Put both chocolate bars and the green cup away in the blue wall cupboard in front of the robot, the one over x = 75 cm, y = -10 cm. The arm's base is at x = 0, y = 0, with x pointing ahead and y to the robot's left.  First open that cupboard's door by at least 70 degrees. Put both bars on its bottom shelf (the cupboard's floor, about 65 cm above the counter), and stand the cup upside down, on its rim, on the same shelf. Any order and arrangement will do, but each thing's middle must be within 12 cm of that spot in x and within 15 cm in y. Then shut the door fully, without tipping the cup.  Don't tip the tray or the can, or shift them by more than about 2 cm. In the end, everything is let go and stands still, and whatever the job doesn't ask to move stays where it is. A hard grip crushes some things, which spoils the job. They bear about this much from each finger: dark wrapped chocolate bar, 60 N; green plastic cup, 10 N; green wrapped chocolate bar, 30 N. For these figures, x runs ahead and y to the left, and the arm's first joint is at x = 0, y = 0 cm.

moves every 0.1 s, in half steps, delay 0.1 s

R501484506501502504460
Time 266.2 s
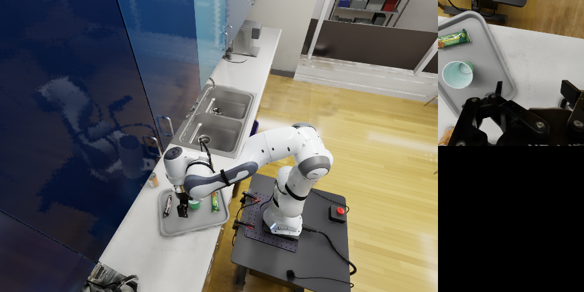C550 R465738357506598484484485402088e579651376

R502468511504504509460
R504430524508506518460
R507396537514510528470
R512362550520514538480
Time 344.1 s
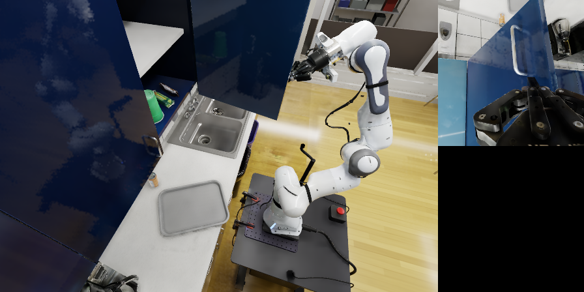C550 R567633454418555482518495402001e648685393

R424482432508506508500
R412484404504510509500
R398486380502512509500
R381490370502512511500
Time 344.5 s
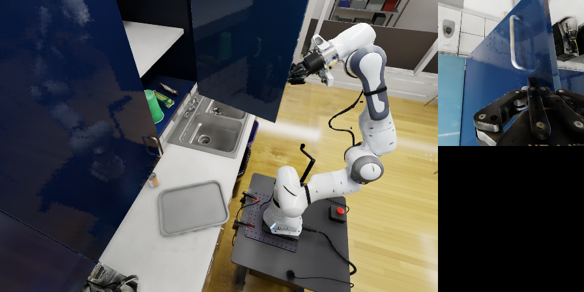C550 R559631445418556490512499401000e649685385

R373492370502512511500
R365496378500512510500
R363496388500512510500
R358496397499512512500
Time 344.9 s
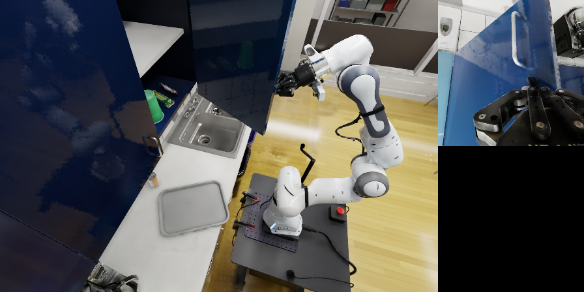C550 R543631426418557499502500400001e649686372

R356494405499512512500
R352494414498512510500
R348492422498512510500
R339490434498512508500
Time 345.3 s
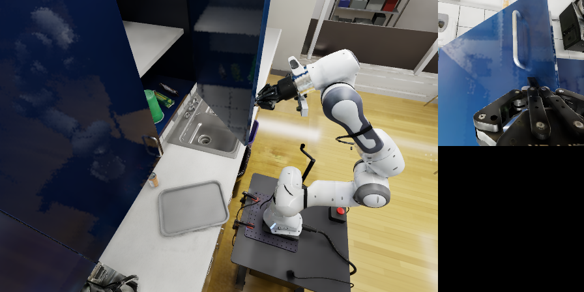C550 R527631412417556506493501400000e647685364

R333488443498512508500
R329486452498512508500
R325484459498514508500
R322484471498514508500
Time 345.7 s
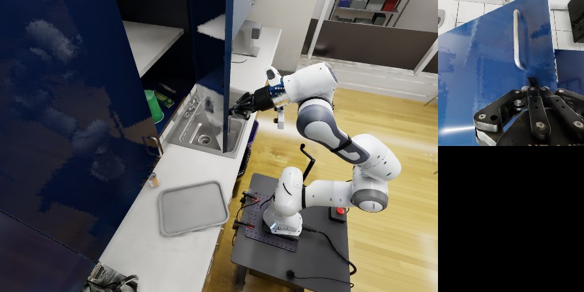C550 R506632402418555515483502401000e641679358

R320482477496514507500e396418495
R322478487496512507500e388418503
R324472494499512506500
R343470503499510506500
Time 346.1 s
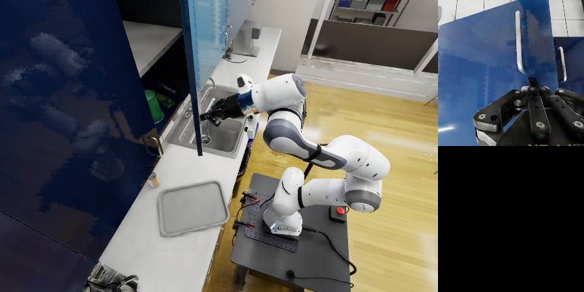C550 R481634398420554524472501404000e627668354

R358468507501508506500
R376466509501506506500
R389466508501506506500
R406466506501504506500
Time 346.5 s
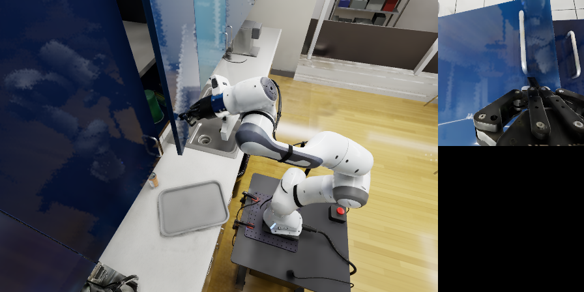C550 R463634399422555529465500406001e613661354

R417468502501502506500
R430468501501498506500
R438470501502498507500
R442470500502498509500
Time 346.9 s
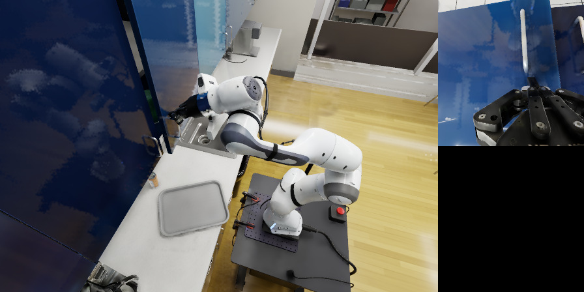C550 R454634401423556532462500408001e605657356

R447472499502498509500
R456474495502496507500
R465474493501494506500
R471474493501494506500
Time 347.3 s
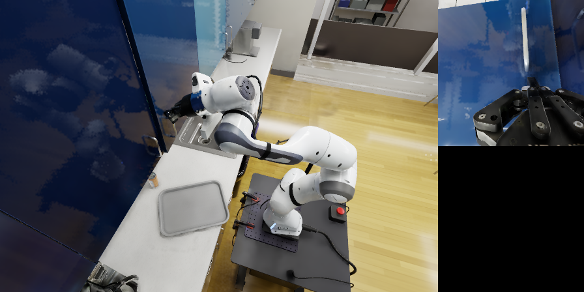C550 R450633402424555533460500408001e602656357

R473476491501494506500
R475478492501494506500
R477478492501494506500
R479482493501496506500
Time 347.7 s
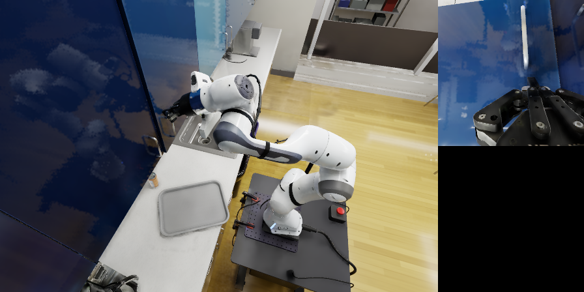C550 R449632402423555533461500408001e601656357

R483488494501496504500
R489494493
R495498497
hold
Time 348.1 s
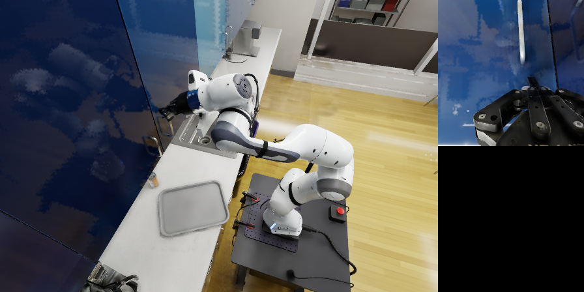C550 R446630401421553532462500408001e599655358

hold
hold
R514504493500498500540
R527508490500498500540
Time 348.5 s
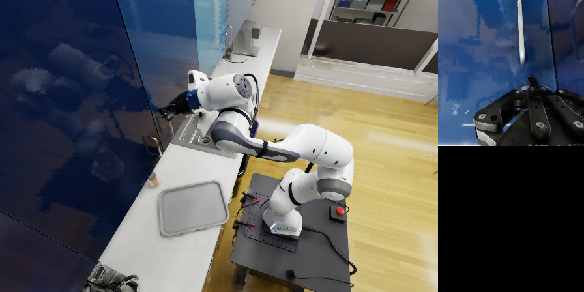C550 R446630401421553532462500408001e599655358

R554518482500498500540
R580530474500498500540
R604540470500500498540
R617546469500500498540
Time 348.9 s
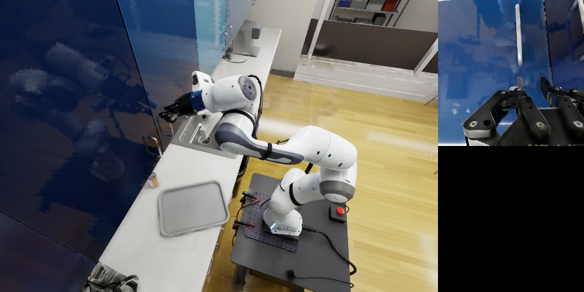C550 R450630399421552532462499407037e603657356

R609548475500500498540
R595548482499498496538
R568544490497498495529
R546538497498498493519
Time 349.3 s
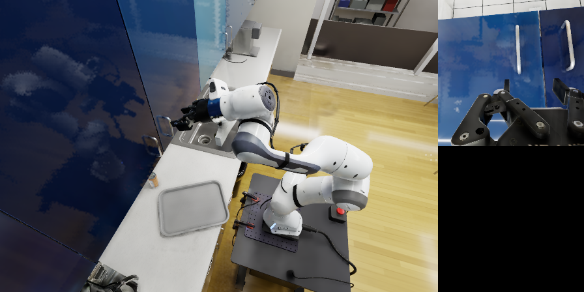C550 R462632395420550533461500408074e613662352

R531532501498498493510
R522530501498496493500
R520526503498496493500
R520524501498496493500
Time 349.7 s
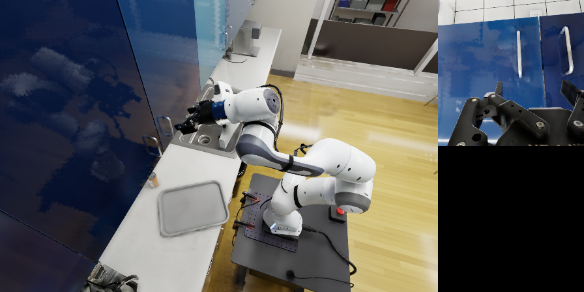C550 R464634395420550533461500408088e616663351

R518520500499498496500
R515512497
R509506496
R505504497
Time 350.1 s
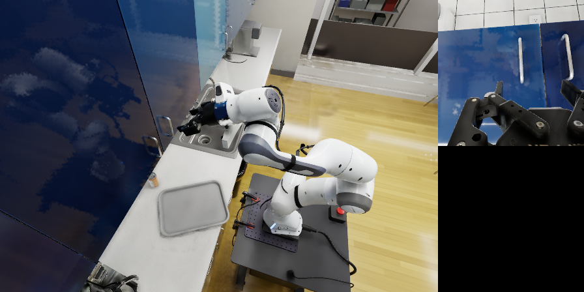C550 R467636395421552532462500407088e618664351

hold
hold
R496498501
R496498501
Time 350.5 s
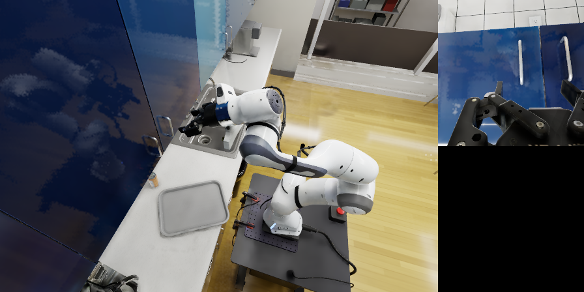C550 R467637395421552532462500407088e618665350

R496498501
R496498501
R496496501
R496498501
R496496501
R496496501
R498496501
R498494501
R498494501
R498494501
R498496501
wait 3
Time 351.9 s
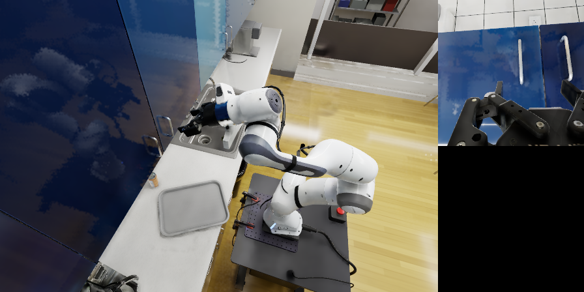C550 R467636395421552532462500407088e618664350

hold
hold
hold
hold
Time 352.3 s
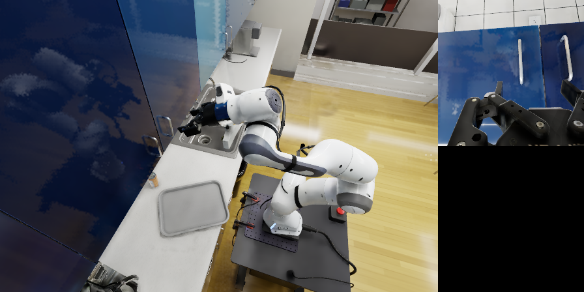C550 R467636395421552532462500407088e618664351

done
